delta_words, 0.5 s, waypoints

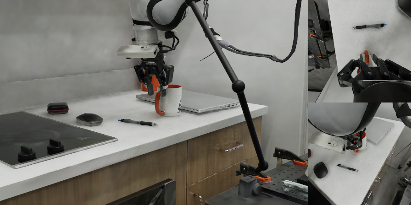R 9 230 1320, 13 98 16, -83 2 56, 41. Camera 316, 0 20 98, 100 0 0

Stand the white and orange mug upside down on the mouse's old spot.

R right 5 down 36 away 4 tipaway 1 tipleft 1 open 1
